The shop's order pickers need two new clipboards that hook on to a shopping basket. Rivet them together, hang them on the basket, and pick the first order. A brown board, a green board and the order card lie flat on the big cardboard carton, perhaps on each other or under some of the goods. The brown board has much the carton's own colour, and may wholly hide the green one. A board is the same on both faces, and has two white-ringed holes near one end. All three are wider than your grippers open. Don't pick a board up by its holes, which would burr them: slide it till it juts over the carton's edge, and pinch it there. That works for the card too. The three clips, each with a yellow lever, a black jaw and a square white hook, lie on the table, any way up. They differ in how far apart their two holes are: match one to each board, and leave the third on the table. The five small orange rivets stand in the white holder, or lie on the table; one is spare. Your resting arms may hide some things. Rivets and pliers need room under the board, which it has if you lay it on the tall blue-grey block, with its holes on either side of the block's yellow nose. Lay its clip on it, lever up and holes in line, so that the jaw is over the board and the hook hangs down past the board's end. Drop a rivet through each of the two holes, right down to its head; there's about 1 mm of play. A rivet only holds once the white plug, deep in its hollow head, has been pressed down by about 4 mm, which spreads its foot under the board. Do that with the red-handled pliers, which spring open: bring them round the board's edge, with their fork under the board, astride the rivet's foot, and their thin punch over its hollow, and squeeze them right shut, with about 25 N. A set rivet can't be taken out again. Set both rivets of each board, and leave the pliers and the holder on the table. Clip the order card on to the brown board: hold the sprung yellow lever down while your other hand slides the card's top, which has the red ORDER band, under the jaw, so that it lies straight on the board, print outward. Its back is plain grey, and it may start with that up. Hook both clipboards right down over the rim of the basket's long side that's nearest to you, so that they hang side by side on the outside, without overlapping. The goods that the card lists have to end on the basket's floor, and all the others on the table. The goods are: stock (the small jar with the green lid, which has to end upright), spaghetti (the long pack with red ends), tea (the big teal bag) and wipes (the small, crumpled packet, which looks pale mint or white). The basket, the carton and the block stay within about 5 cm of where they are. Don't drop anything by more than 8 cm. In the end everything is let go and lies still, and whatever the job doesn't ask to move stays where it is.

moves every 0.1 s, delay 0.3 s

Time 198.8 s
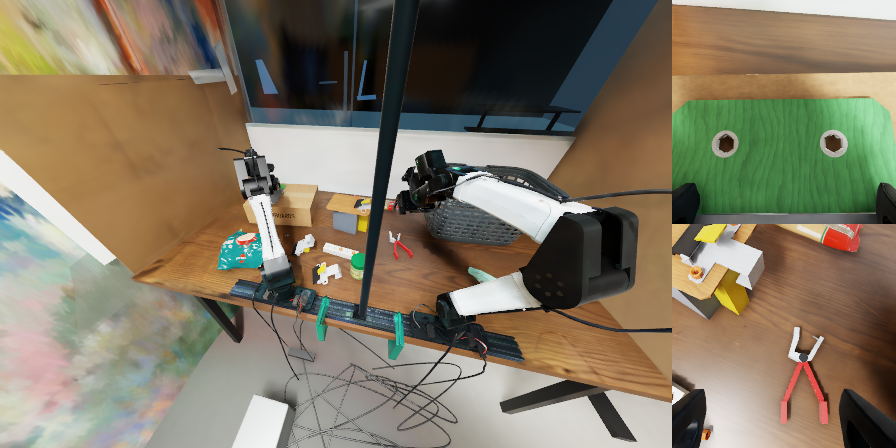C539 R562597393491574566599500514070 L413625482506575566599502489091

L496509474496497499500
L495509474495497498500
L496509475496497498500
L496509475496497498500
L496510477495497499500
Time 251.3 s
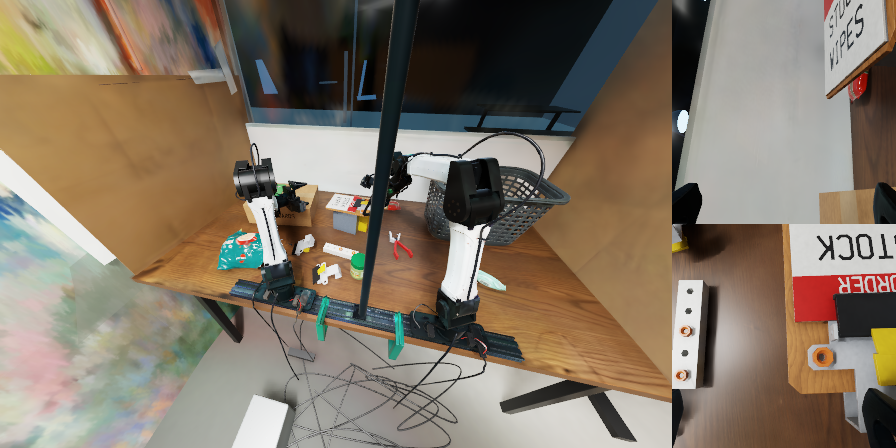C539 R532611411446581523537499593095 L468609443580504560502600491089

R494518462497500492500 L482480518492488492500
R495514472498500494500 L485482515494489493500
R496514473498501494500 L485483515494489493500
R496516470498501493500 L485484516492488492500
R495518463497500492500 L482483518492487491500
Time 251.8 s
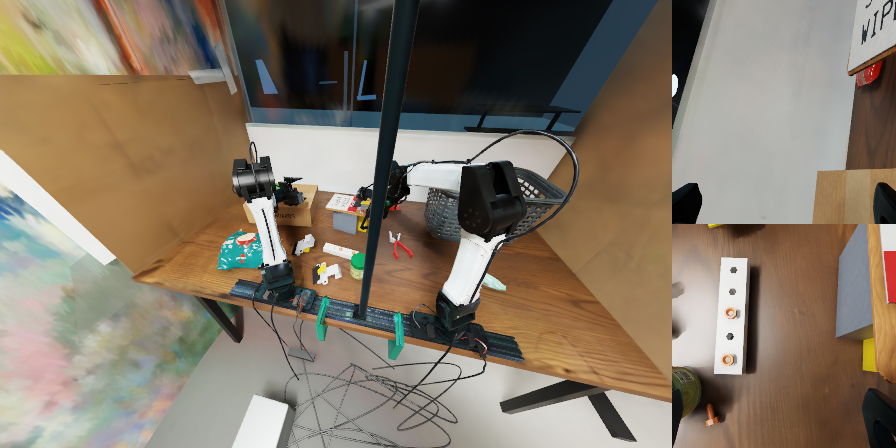C539 R529616396450584519534499594095 L463605448574504567513597480089

R497514473498501493500 L485483514494489493500
R497514474498502494500 L483484515493488493500
R496516470498502493500 L482485517492487492500
R496517467498501493500 L481483519493487492500
R496516467498501493500 L478483521492486491500
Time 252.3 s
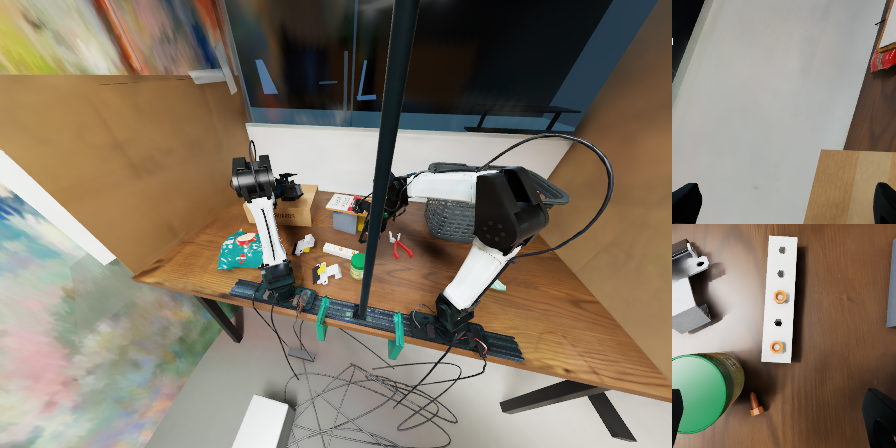C539 R526620383454587516532499595095 L458603454567506574525592470089

R496517467498502492500 L476486522490485489500
R497515472498502493500 L479488519491486490500
R500511486499503494500 L477492521489485489500
R503508498500504495500 L475495524487483487500
R504506502501503496500 L471496527486481486500
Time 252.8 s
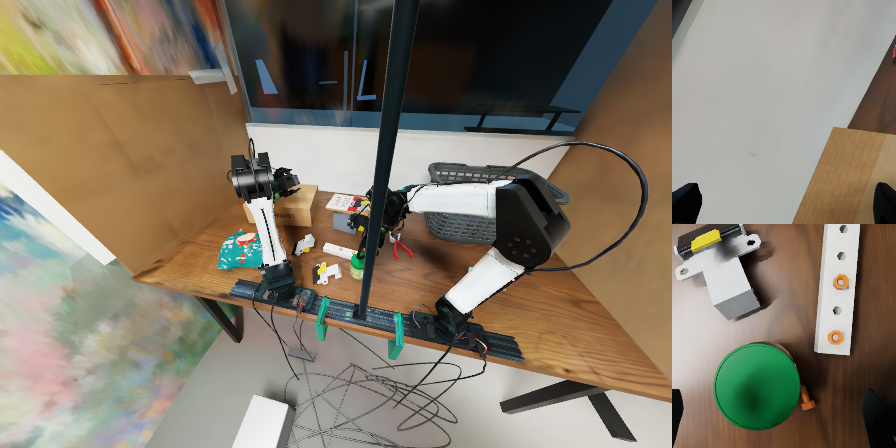C539 R522624367458590513529500596095 L452600461557509582539584463089

R503506502500502496500 L470501529484481485500
R503505502500501497500 L469507529483480485500
R502505502500501497500 L469508529484480485500
R502505501 L469508529484480485500
R501505501 L469509529484480485500
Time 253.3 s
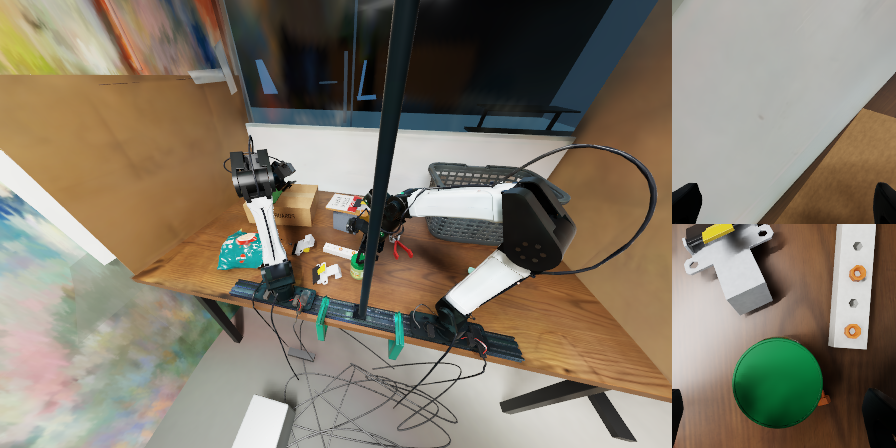C539 R522625365460591513531500595095 L444598469543517588559569458089

R501504500 L469511529484480485500
R500504500 L470511528485481485500
R500502500 L470514528485481485500
L470515527485481486500
L470519527484480486500
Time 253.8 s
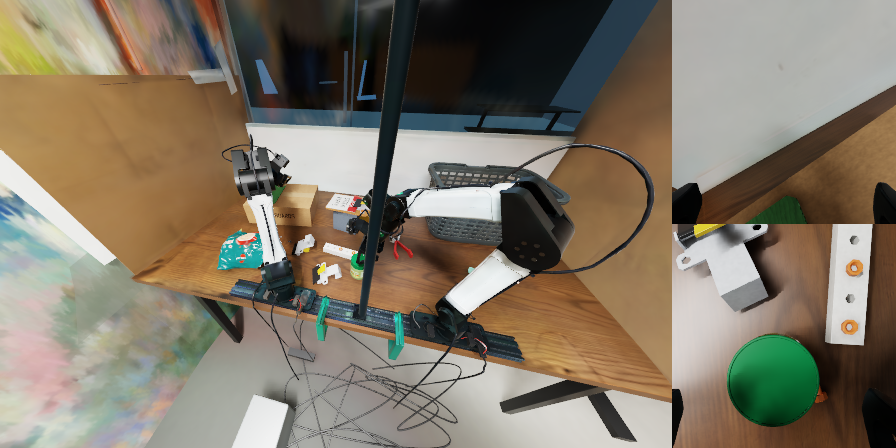C539 R523626365462591514531499595095 L433602480528531591579546460089

L470520526485480486500
L471522525486481487500
L474522521488483489500
L477520517490485491500
L484513511493489494500
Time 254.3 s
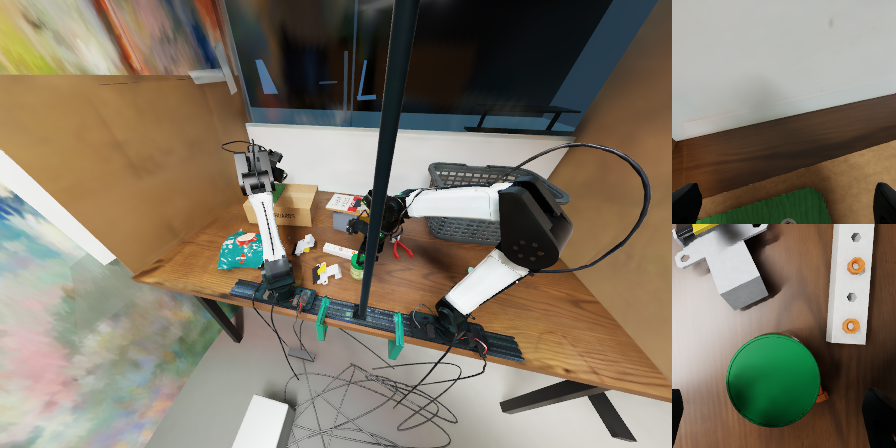C539 R523626365462592514531499595095 L424608490517547587593521470089

L486510509494491495500
L488510508495492496500
L488511509495493497500
L489514507495493497500
L489514506495494497500
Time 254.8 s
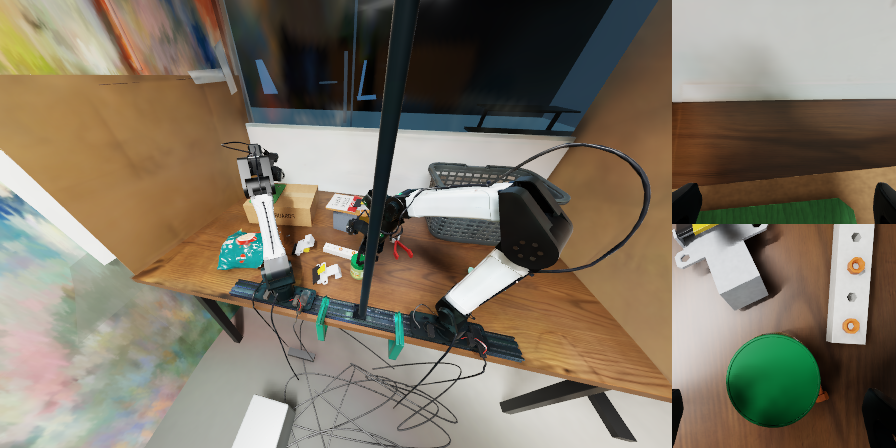C539 R523626365462592514531499595095 L418613496511555583598508482089

L490513505495494497500
L490511506495494498500
L490511506496494498500
L492509504497496499500
L494509501497497500500
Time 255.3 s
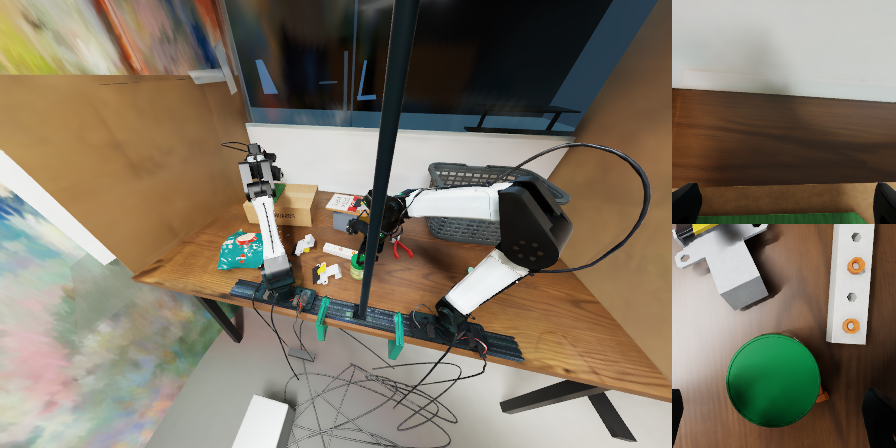C539 R523627365462592514531499595095 L416615498510559580599502487089

L495508500498497501500
L496507500498498501500
L497508500
L497507500
L497507500
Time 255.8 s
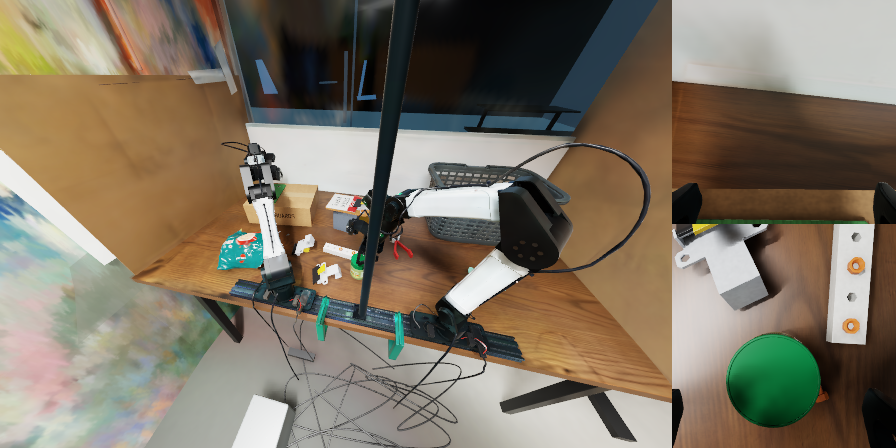C539 R523627365462592514531499595095 L415616499509560579599499489089

L498506500
L499503500
hold
hold
hold
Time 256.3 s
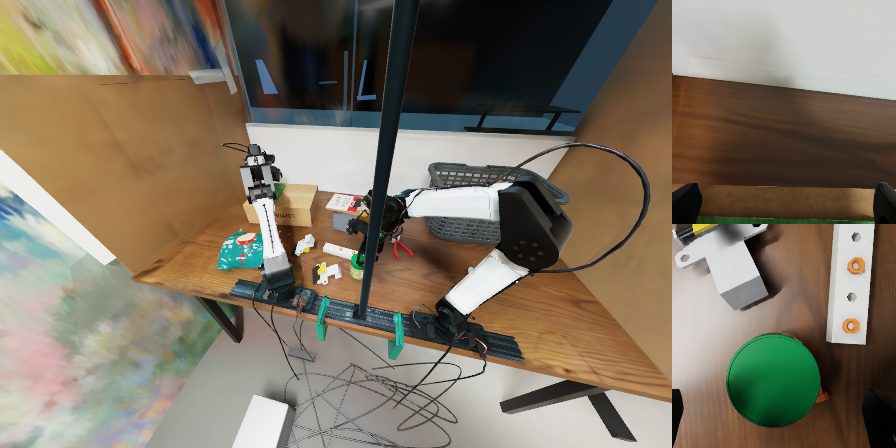C539 R523627365462592514531499595095 L414618499507562579600500491089

R506506497
R513511494499501499500
R515520488497500497500
R513522487497499497500
R508515492
R501513499
R495513504502499501500
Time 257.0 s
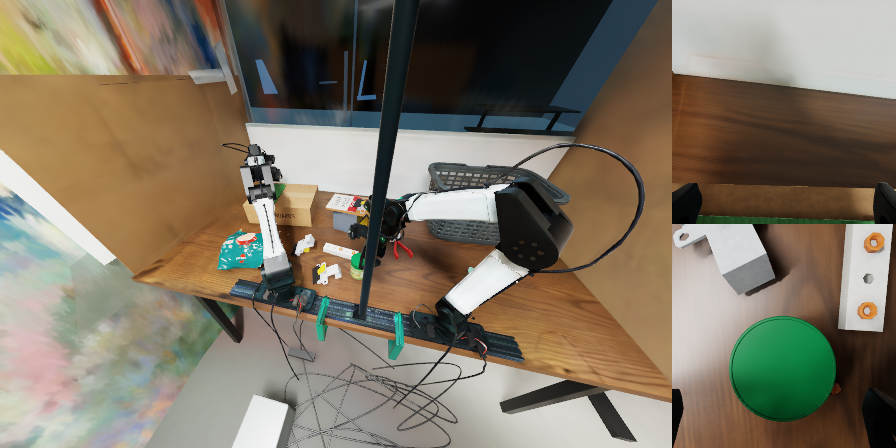C539 R525631363464593510531502595095 L414618499507562578600500491089

R495515504502500501500
R498516500
R499515497
R499514497
R500512496
